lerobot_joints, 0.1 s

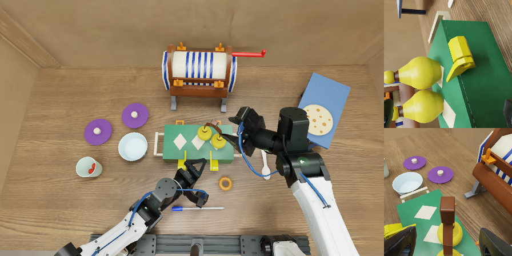R joints 5 78 64 -27 -47 -32, 353 -91 281, 45 78 -44, 86 -50 -1, 53. L joints -41 77 18 36 5 90, 258 -6 124, 61 -68 -40, -32 25 -91, 93. Camera 148 -5 869, 33 3 -94, 0 -100 -3
{"right_j1.pos": 4.8, "right_j2.pos": 78.4, "right_j3.pos": 64.3, "right_j4.pos": -26.5, "right_j5.pos": -47.3, "right_j6.pos": -31.6, "right_grip.pos": 57, "left_j1.pos": -41.4, "left_j2.pos": 76.7, "left_j3.pos": 18.4, "left_j4.pos": 36.0, "left_j5.pos": 5.0, "left_j6.pos": 89.7, "left_grip.pos": 100}

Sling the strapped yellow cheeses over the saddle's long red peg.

{"right_j1.pos": 4.8, "right_j2.pos": 78.4, "right_j3.pos": 64.3, "right_j4.pos": -26.5, "right_j5.pos": -47.4, "right_j6.pos": -31.6, "right_grip.pos": 56, "left_j1.pos": -42.4, "left_j2.pos": 80.6, "left_j3.pos": 21.6, "left_j4.pos": 38.3, "left_j5.pos": 6.1, "left_j6.pos": 92.6, "left_grip.pos": 100}
